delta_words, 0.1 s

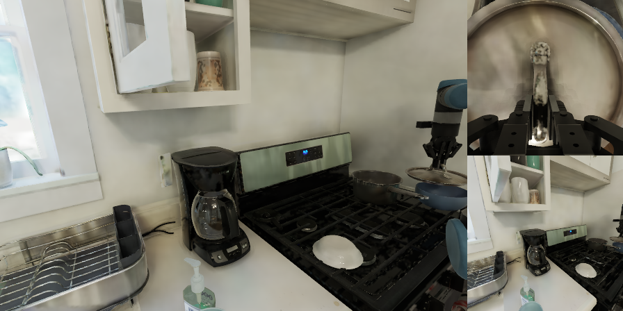R 767 267 828, 0 100 -1, 100 0 2, 11. Camera 485, -1 24 97, 100 4 0

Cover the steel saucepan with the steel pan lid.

R up 4 tipaway 0 close 11
